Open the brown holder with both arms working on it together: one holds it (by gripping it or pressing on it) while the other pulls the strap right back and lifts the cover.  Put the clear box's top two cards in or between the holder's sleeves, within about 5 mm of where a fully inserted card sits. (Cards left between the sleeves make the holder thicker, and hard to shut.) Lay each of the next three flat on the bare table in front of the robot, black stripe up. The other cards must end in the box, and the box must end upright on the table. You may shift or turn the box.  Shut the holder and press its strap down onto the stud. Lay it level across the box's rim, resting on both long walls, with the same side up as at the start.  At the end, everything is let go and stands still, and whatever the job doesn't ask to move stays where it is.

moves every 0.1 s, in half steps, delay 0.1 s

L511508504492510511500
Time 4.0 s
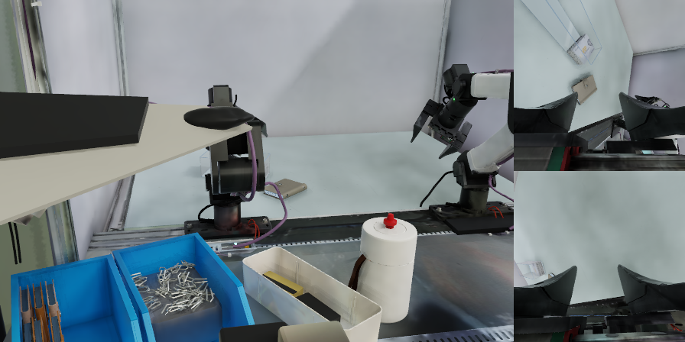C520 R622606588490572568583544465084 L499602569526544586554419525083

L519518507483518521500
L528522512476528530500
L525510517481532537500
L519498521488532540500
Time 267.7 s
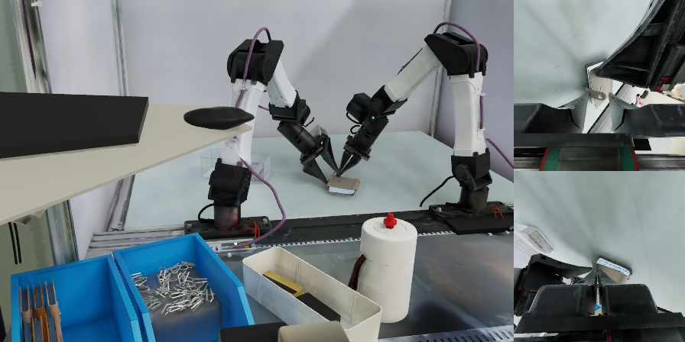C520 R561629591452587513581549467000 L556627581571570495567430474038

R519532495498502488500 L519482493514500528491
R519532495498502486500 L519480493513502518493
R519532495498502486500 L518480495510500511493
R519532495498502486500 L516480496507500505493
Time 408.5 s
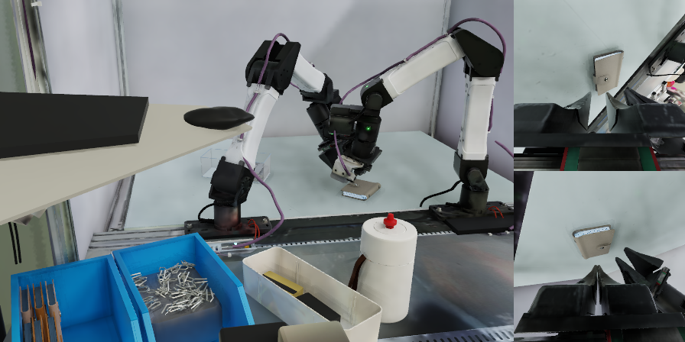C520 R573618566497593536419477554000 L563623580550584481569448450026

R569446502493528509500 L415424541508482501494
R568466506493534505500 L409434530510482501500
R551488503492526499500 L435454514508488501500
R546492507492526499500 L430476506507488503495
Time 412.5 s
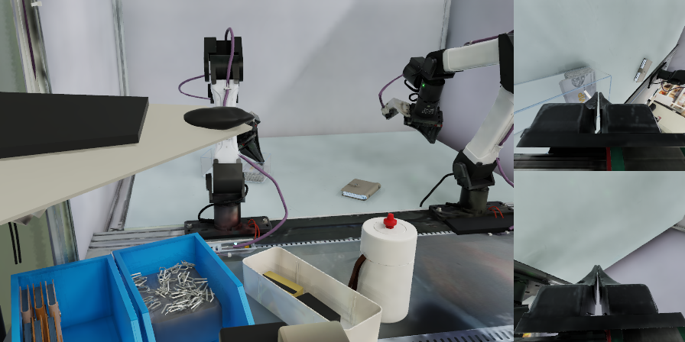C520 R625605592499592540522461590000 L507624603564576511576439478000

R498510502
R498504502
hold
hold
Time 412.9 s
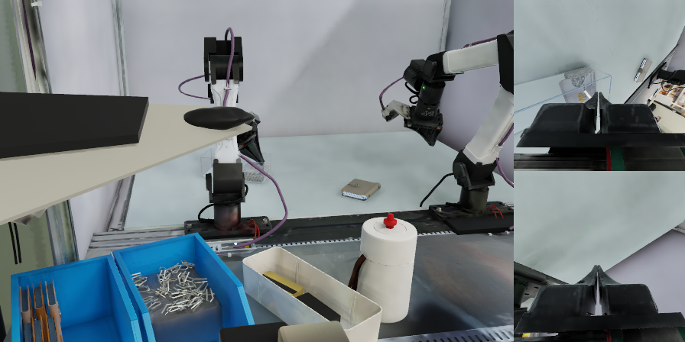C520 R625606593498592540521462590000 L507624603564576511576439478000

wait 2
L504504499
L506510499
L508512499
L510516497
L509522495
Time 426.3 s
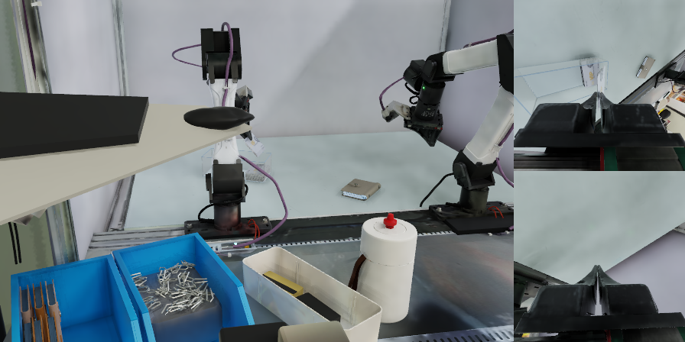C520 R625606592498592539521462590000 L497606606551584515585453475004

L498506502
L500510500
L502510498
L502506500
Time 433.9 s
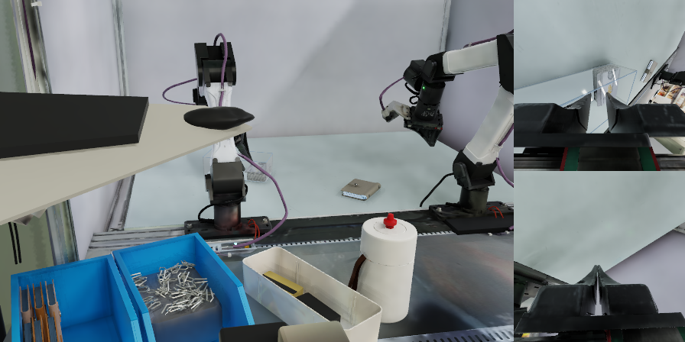C520 R625606592498592539521462590000 L495628607565575512576438480028

L472472504501506504495
L482458501501508504495
L510458486499508504495
L531460479496506503495
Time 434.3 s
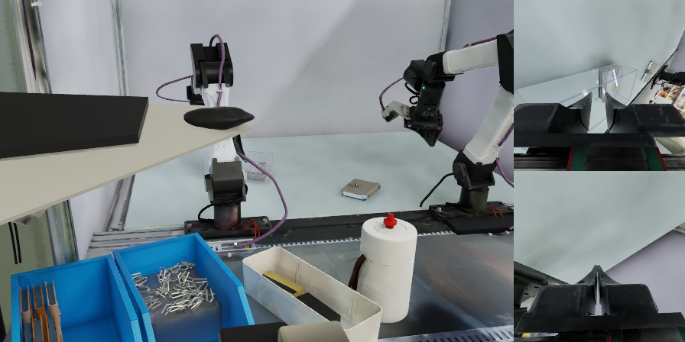C520 R625606592498592539521462590000 L491626609565575514576438479024

L549470473496506503495
L556474469499504504495
L555474474501504504495
L542476486505502505495
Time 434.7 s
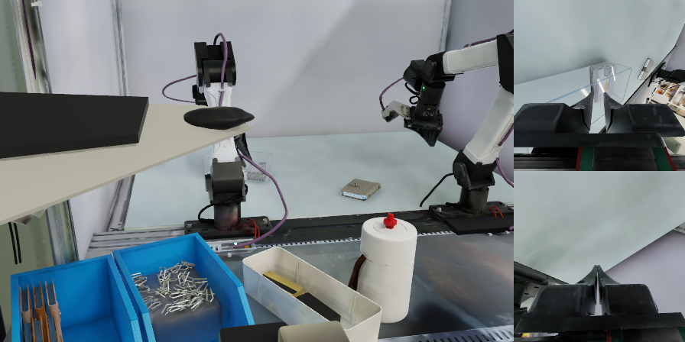C520 R625606592498592539521462590000 L497625606566575509575437481018

L528480496507500505495
L521486495507500505495
L519486493505500505495
L519484495507500505495
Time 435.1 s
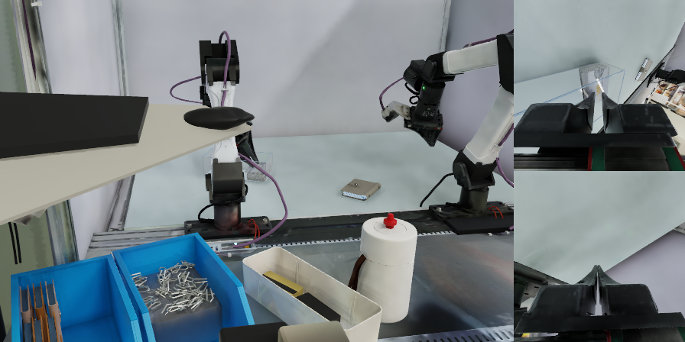C520 R625606592498592539521462590000 L502625604566575509575437481010

L519482495507502505495
L519482495507502505495
L516482498507502505500
L510482497507502505500
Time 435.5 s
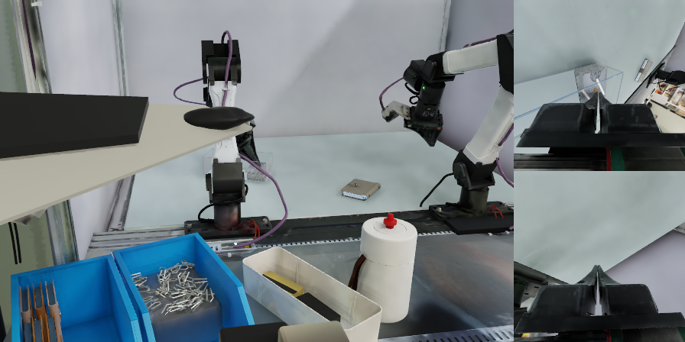C520 R625606592498592539521462590000 L504626603566575509575437481000

L506480497507502505500
L504478497507502505500
L504478497507502505508
L504478497507502505500
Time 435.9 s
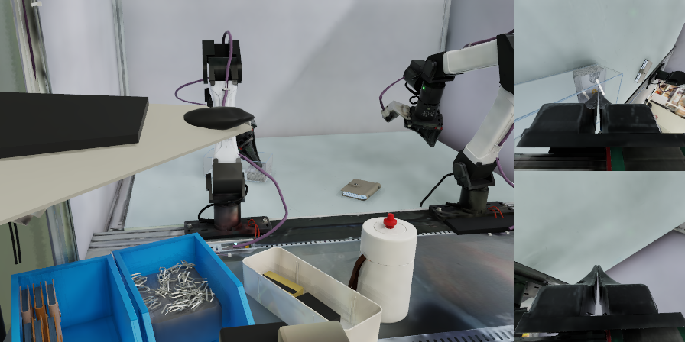C520 R625606592498592539521462590000 L505626603566575509575437481000

L502480498507502505500
L500488500503502506500
L496500499
L495510497
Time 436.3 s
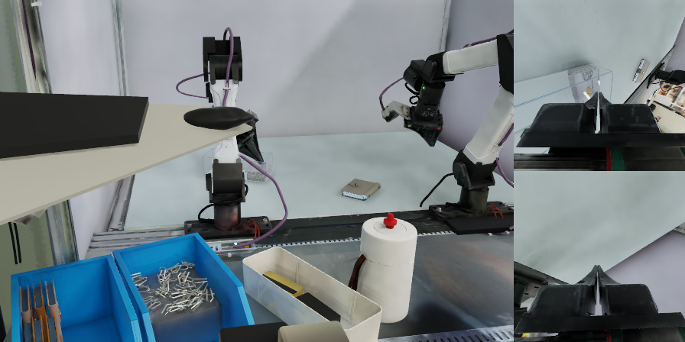C520 R625606592498592539521462590000 L506623604565575512575438478000

L495508497
L497508496
L500506498
L500504498
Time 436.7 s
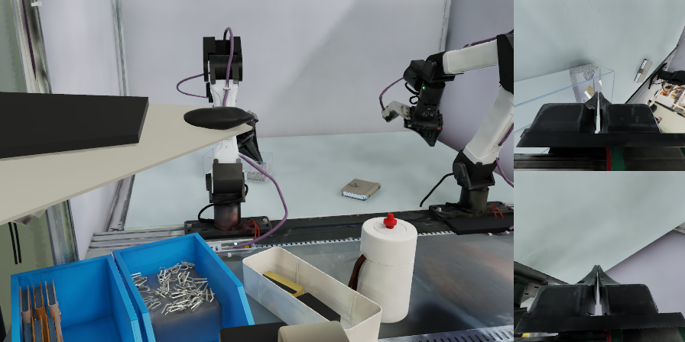C520 R625606592498592539521462590000 L505623604564576512576439478000

L500504498
L500504500
L500504502
L501504504
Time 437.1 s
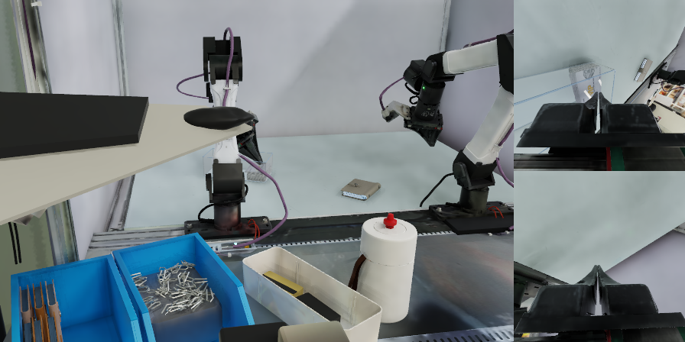C520 R625606592498592539521462590000 L505623603564576511576439479000

L501502504
L501498504
L501498504
L501498504
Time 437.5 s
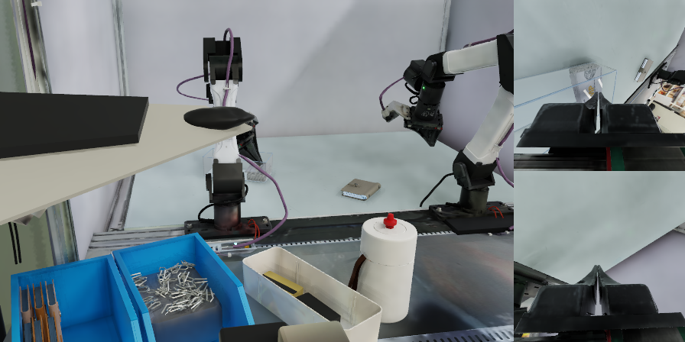C520 R625606592498592539521462590000 L505624603564576510576439479000

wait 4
L503510506502500500490
L508522511
L508528511
L505532509
L495522509
L487514508
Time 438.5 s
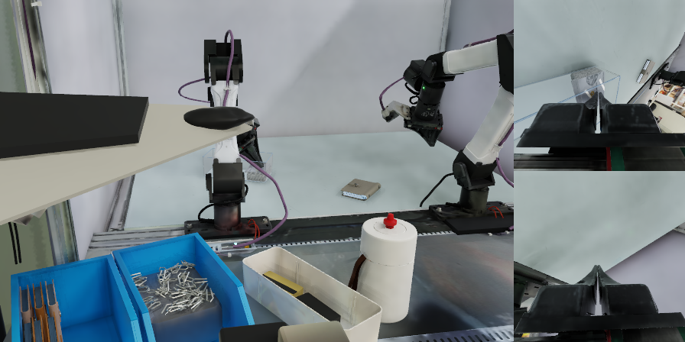C520 R625606592498592539521462590000 L506627604564576510576439479000

L487512508
L485512508
L481512509
L479512507
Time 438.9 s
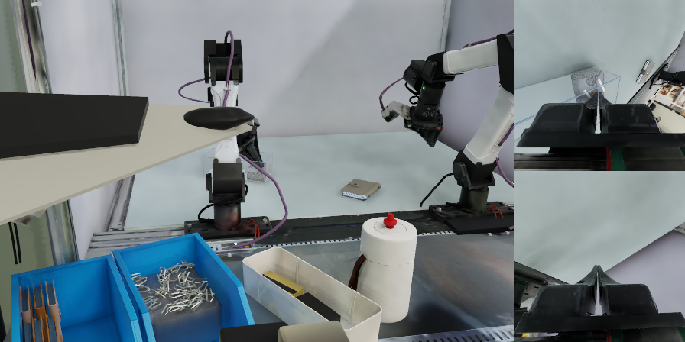C520 R625606592498592539521462590000 L506627604564576510576439479000

L475512508
L473512506
L474512504
L480512501
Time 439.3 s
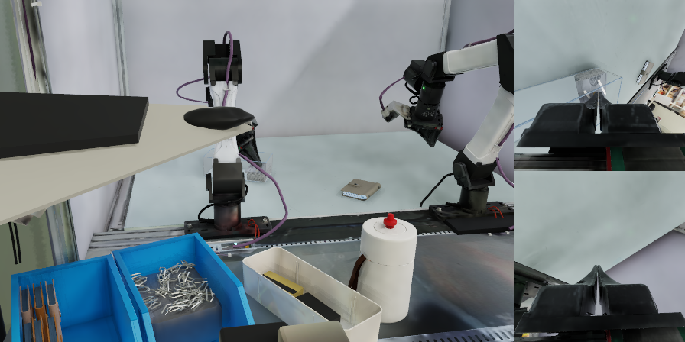C520 R625606592498592539521462590000 L505626606565576510576438479000

L484512500
L486512498
L486512498
L486512498
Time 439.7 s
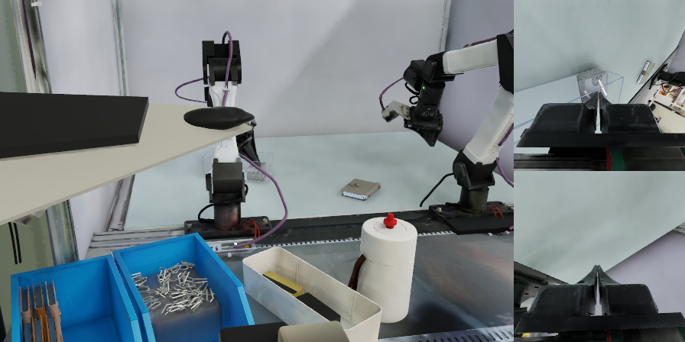C520 R625606592498592539521462590000 L504627606565576511576438479000

L488512498
L490512497
L492512497
L493512497
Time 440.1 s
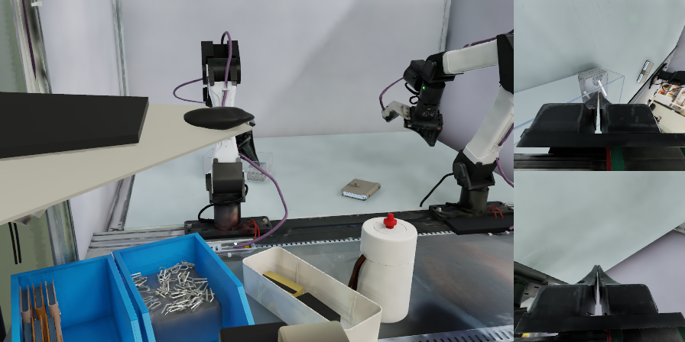C520 R625606592498592539521462590000 L503627606566575511575437478000

L493512497
L494510499
L494510499
L494510499
L496510499
L496510499
L496510499
L496510499
L496510499
L496510499
L496510499
L490510499499498504500
L486510500499496504500
L484510500499496504500
L480510501499494504500
L480510501499494504500
